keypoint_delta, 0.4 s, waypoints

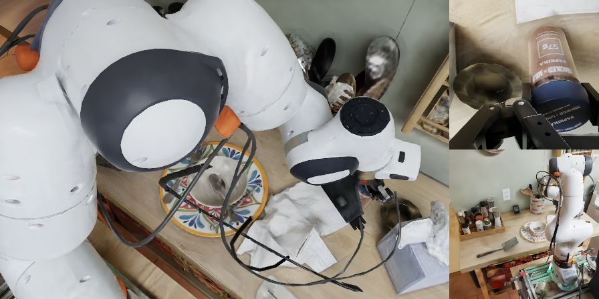R 333 734 410, 36 92 16, -42 0 91, 49. Camera 821, 1 82 57, 100 -1 0

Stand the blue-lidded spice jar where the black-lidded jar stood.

R480469492482500535515500461
